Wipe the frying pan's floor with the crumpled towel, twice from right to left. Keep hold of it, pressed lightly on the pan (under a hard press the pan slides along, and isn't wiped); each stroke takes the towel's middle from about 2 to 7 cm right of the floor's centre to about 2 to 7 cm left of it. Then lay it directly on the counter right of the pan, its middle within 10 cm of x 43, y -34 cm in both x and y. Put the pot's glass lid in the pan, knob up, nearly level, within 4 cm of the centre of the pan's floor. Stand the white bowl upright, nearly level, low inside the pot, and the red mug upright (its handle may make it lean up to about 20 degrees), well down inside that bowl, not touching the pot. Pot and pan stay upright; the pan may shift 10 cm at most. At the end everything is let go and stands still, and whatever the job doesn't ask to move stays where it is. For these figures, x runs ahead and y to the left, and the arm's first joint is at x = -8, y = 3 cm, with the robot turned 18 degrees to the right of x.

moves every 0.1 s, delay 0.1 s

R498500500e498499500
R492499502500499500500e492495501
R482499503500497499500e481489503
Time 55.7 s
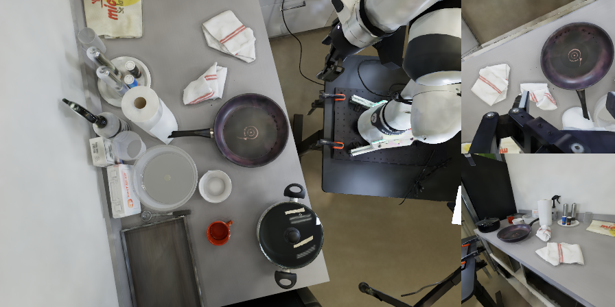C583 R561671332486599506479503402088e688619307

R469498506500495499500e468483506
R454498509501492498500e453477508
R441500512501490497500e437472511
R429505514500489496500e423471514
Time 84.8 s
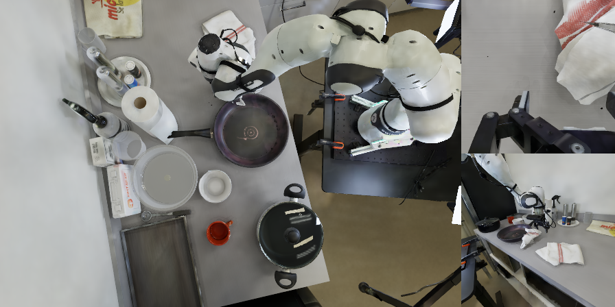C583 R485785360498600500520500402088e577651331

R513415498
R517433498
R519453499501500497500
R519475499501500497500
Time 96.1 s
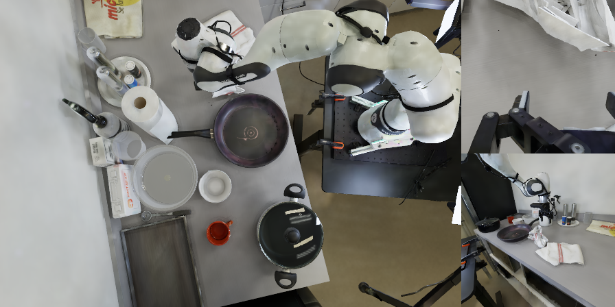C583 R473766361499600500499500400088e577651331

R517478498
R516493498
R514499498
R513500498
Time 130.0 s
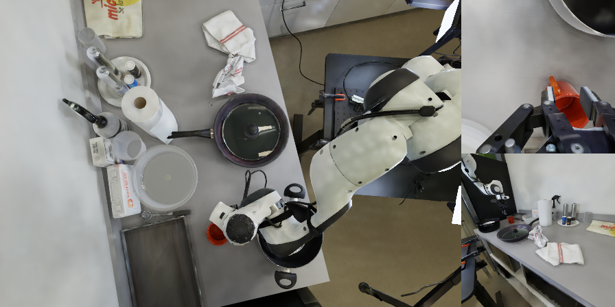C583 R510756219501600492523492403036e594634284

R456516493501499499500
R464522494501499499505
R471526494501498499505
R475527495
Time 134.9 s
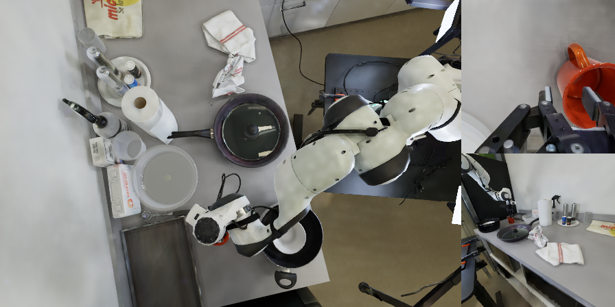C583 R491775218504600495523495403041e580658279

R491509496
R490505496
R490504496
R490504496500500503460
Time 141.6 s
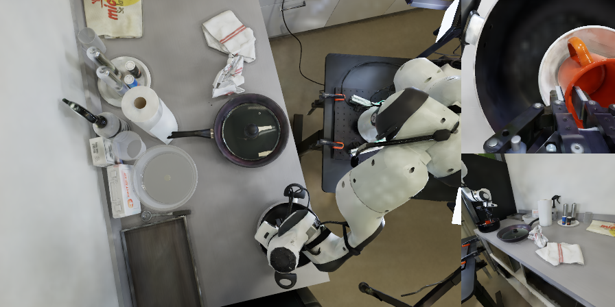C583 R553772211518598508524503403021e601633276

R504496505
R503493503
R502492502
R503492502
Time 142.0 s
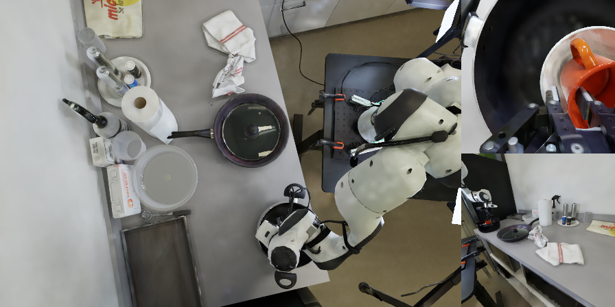C583 R553773211518598508523504403026e601633276

R503494502
R503496502
R502498501
R497481498
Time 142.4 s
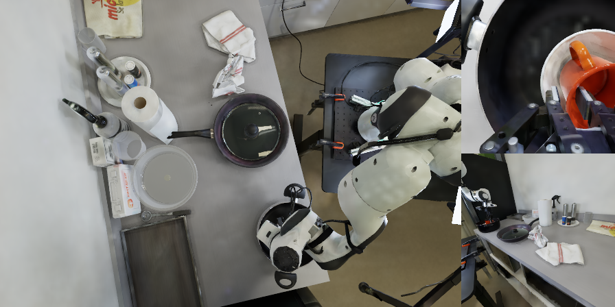C583 R554772212517598508523504403026e602631277

R493464496
R490444493500500499538
R488431491500500498538
R489435491500500498540
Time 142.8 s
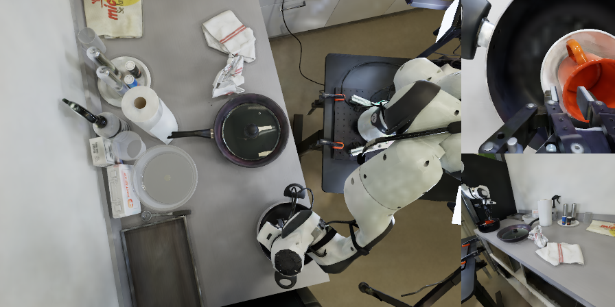C583 R553765211516598508524504403028e604629278

R491445491500500498540
R495468493500501497540
R498486494500501496531
R499498495500501496523
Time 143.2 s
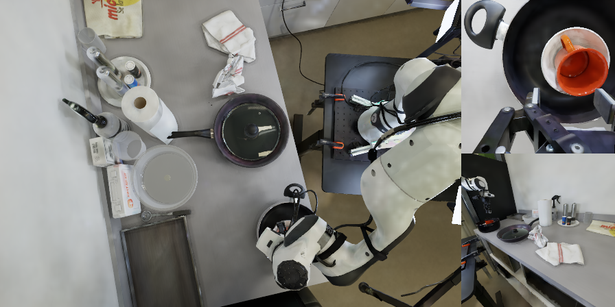C583 R550746210514599509524505403071e610623283

R500503494499501496513
R499503494499501496500
R499503494499501496500
R499502493499501496500
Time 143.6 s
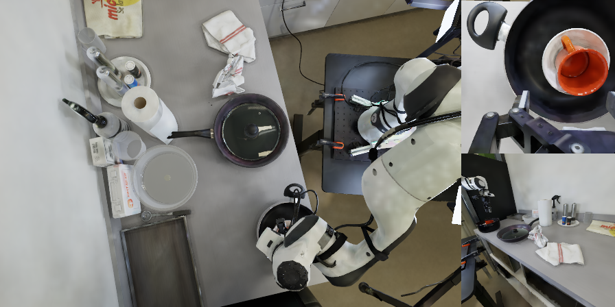C583 R550745210515598509524505403088e610623283

R499502493499500497500
R499502494
R499501496
hold
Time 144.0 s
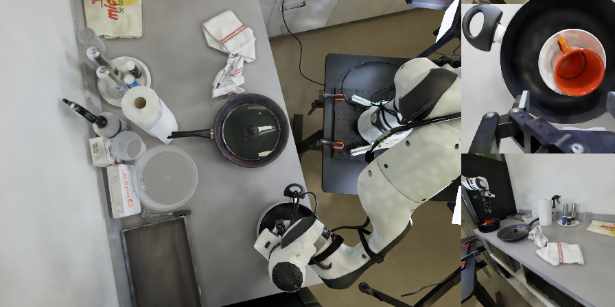C583 R550746208518598508522504403088e608624282

hold
hold
R501499502
R501499502
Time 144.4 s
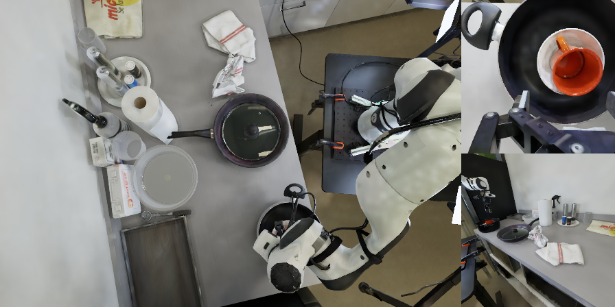C583 R549746208518598508523504403088e608625282

R501499502
R501499502
R501499502
R501499502
R501499502
R501499502
R501499502
R501499502
R501499502
R501499502
R501499502
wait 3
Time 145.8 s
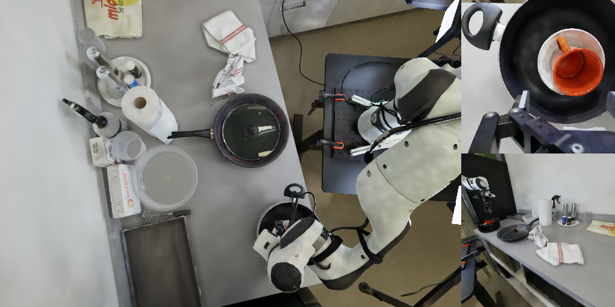C583 R549746208518598508523504403088e608624282

hold
hold
hold
hold
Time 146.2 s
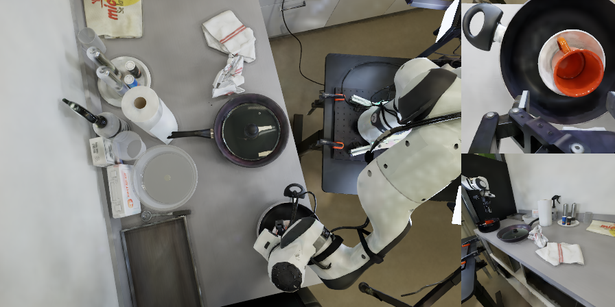C583 R550746208518598508524504403088e608624282

hold
hold
hold
hold
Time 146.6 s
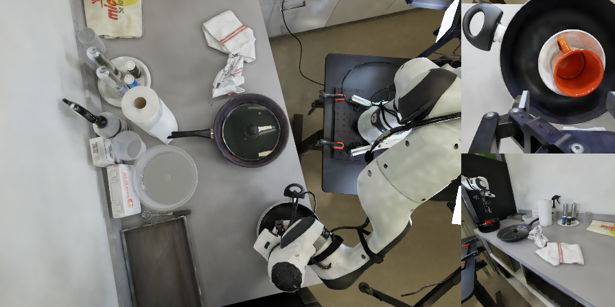C583 R550746208518598508523504403088e608624282

done
